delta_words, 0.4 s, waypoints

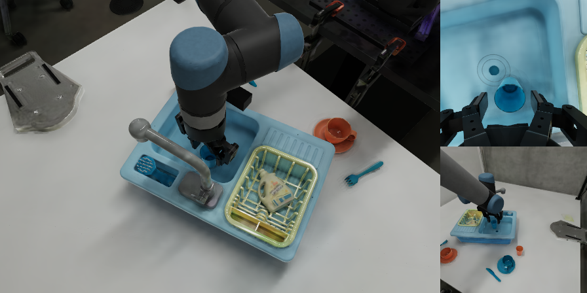R -37 585 282, -1 100 -1, 79 0 -61, 57. Camera 685, -2 89 45, 100 2 0

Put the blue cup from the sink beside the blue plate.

R right 1 down 2 away 2 tipaway 0
